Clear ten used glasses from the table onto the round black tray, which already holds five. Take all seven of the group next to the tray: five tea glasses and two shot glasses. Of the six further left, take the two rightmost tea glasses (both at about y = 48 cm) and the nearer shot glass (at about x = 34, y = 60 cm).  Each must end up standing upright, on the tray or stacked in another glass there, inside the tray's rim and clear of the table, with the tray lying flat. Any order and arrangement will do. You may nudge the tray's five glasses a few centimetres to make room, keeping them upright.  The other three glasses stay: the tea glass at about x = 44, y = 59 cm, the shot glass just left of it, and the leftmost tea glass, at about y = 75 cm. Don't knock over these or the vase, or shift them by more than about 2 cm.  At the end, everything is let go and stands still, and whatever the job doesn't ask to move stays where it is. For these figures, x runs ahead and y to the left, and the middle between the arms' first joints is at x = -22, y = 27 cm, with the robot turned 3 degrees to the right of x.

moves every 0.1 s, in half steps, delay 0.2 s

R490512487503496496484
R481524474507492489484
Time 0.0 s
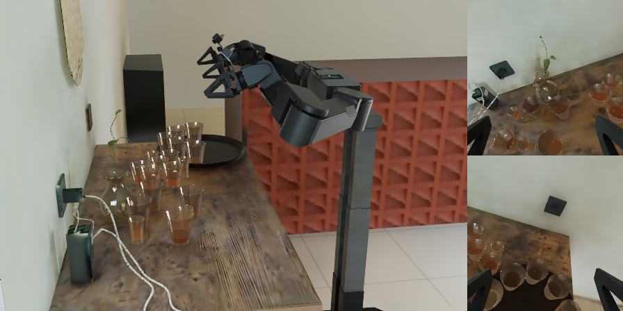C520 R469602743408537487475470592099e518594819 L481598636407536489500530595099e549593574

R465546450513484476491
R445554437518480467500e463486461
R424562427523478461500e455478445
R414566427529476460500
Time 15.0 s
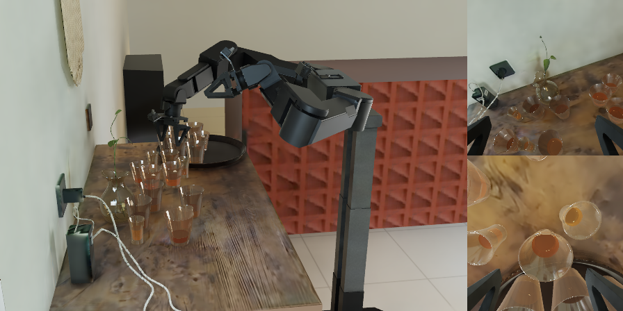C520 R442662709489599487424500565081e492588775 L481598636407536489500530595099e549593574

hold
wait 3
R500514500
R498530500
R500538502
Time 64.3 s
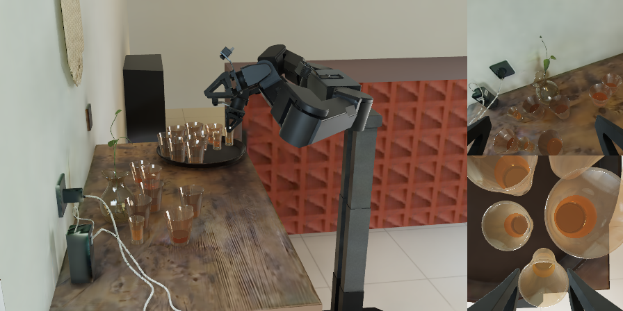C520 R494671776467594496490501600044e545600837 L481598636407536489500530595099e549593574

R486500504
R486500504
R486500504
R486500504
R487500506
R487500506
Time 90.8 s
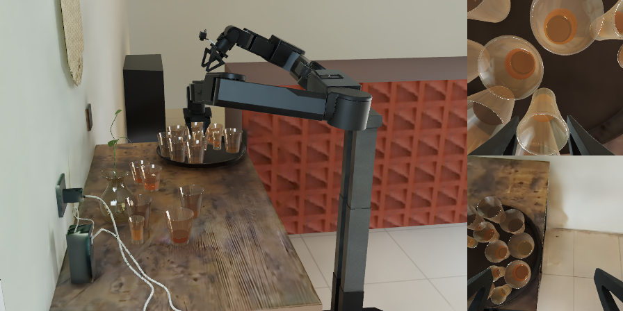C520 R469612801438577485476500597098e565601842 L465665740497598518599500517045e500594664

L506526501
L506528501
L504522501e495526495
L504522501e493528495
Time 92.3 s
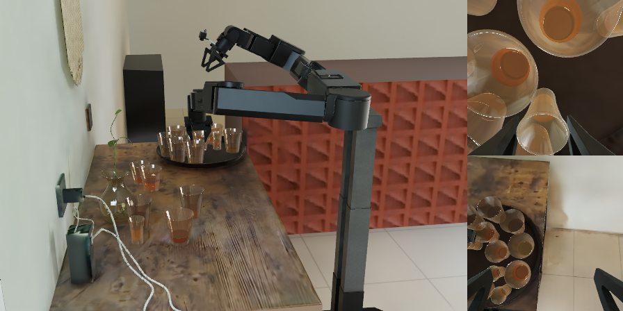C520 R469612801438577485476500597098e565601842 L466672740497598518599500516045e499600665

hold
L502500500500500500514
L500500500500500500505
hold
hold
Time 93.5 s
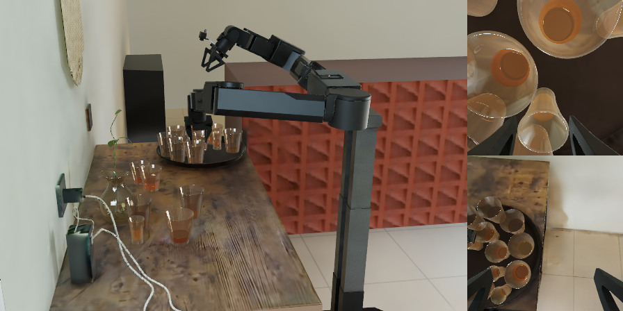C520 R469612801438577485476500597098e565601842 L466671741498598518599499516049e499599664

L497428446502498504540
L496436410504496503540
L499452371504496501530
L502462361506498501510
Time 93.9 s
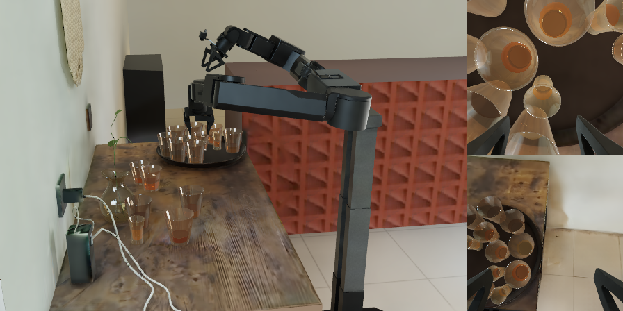C520 R469612801438577485476500597098e565601842 L467659733497598519599500517083e500593654

L510474362506500501500
L512480363504498501500
L512484363504498501500
L510488360504498501500
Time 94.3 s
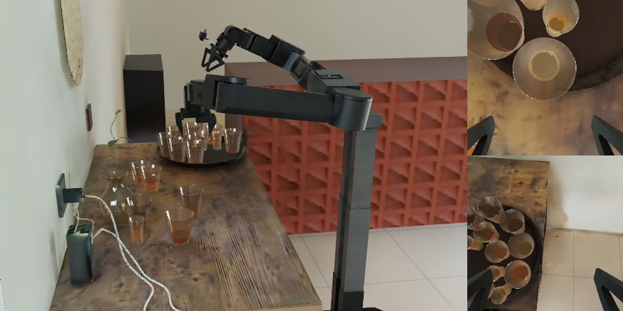C520 R469612801438577485476500597098e565601842 L467654705496597523598499519092e505590628

L506490358504498501500
L505490356504496501500
L503490356504494503500
L503492356504494503500
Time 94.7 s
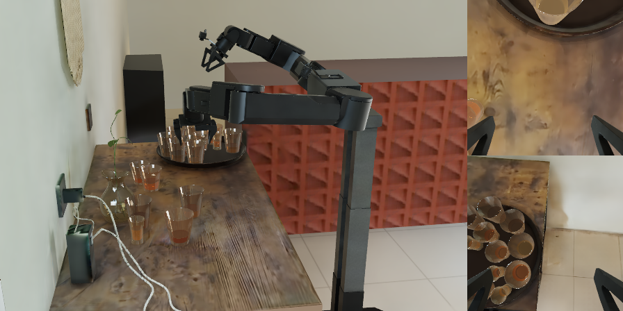C520 R469612801438577485476500597098e565601842 L468653679496596527598499519092e515590606

L505492356504494501500
L501494357504492501500
L493496352504490501500
L492500348504488501500
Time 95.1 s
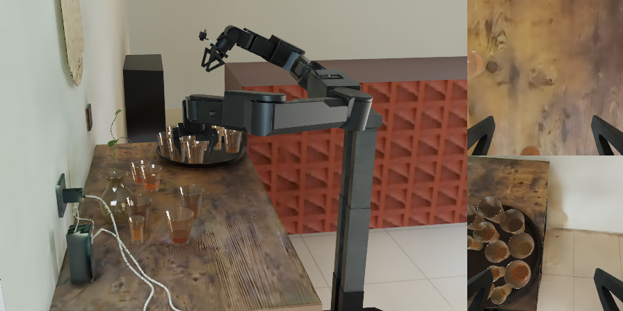C520 R469612801438577485476500597098e565601842 L470652652495595531598500518092e528592589

L492508364504488501500
L492512380504488501500
L495524416502490500500
L496528440502492500500
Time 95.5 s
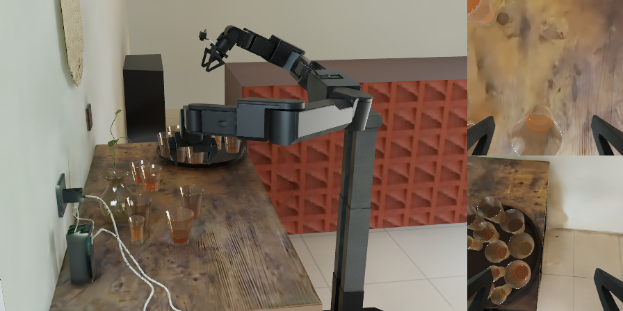C520 R469612801438577485476500597098e565601842 L470652627492594533598501520092e537594581

L498520468
L495518480502494500500
L498510488
L501504490
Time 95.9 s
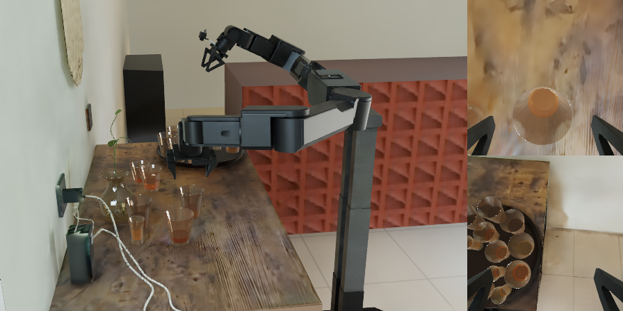C520 R469612801438577485476500597098e565601842 L469657621492594534598500522092e539597579

L499498490
L499498490
L499498490
L499498490
L499498494
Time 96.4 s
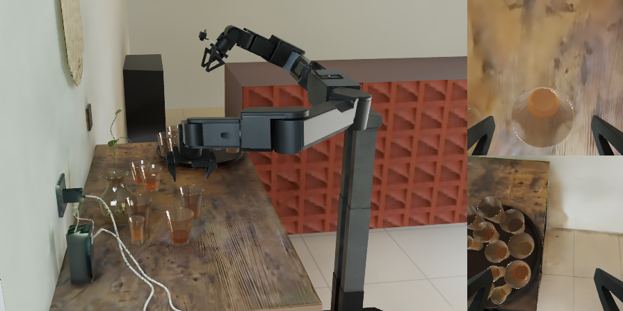C520 R469612801438577485476500597098e565601842 L469658620492594534597500523092e539598578

hold
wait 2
L500514498
L500528498
L502538498
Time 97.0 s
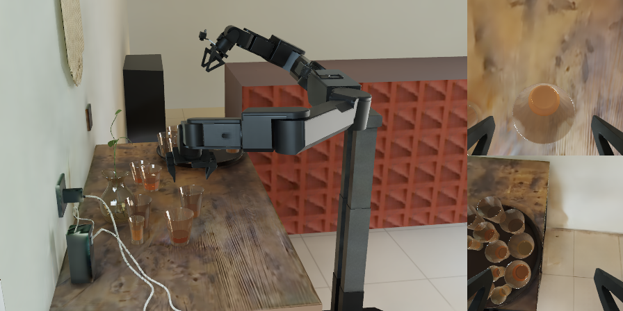C520 R469612801438577485476500597098e565601842 L469658620491594534597501524092e539599578

L504536498
L500524500
L500518500
L500514500
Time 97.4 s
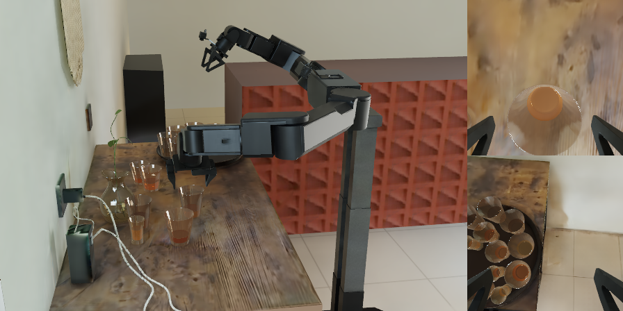C520 R469612801438577485476500597098e565601842 L469664619491594534597501524092e539601578

L502516500
L500516502
L502518502
L502518502
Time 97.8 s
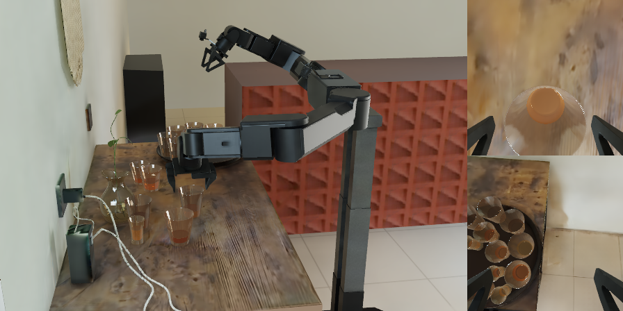C520 R469612801438577485476500597098e565601842 L469666619491594534597501524092e539603578

L500512502
L500506502
hold
hold
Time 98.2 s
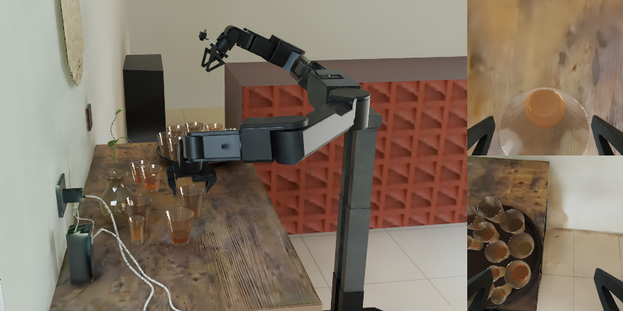C520 R469612801438577485476500597098e565601842 L469668619491594534597500524092e539604578

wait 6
L500500502500500500477
L500500500500500500477
L500500502500500500489
L500500500500500500493
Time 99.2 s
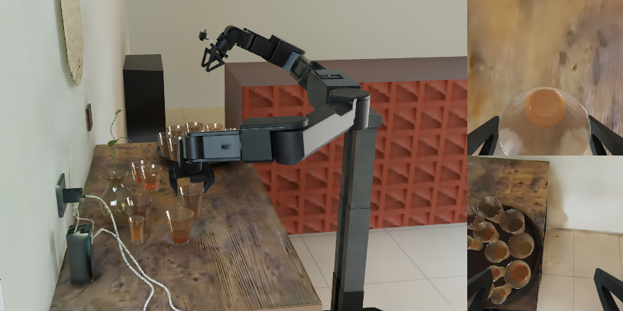C520 R469612801438577485476500597098e565601842 L469669619491594534597500524077e539604578

L502500500500500500493
L502500500500500500493
L501480506
L501460508
L501438538500504502490
L499420567501506504490
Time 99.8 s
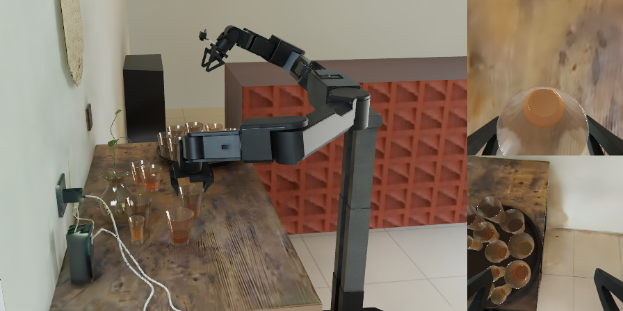C520 R469612801438577485476500597098e565601842 L469667619492594534597499525077e538602578

L506426610501514504504
L510442640498518502500
L519456661500522500490
L523460658498522500490
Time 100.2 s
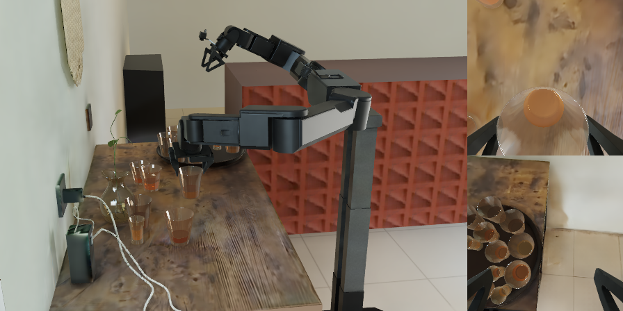C520 R469612801438577485476500597098e565601842 L469654634491593534597500525077e536596582

L522466650498520500504
L522468650498520502500
L522470650500520502490
L524468650500520500490
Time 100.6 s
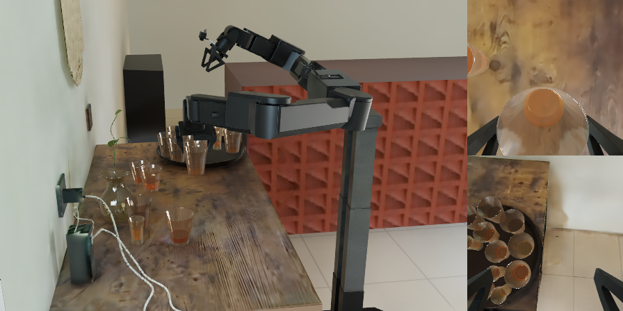C520 R469612801438577485476500597098e565601842 L471649663495594535599500516077e525591593

L520464651500518502490
L518462651501516504504
L519462649500516502500
L515462647500516502490
